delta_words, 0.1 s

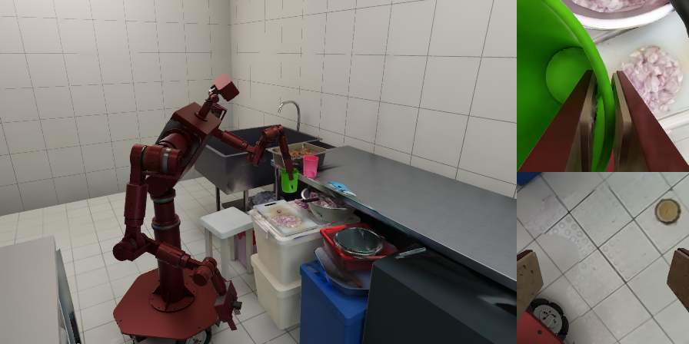R -95 1047 1099, 33 94 -2, -12 3 -99, 74. L 180 668 1744, 24 97 9, 5 8 -100, 6. Base. Head 32 58. Camera 908, 0 34 94, 100 0 0

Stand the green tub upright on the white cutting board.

R right 0 L left 34 down 28 away 10 tipaway 0 close 6 B500500500 E500500
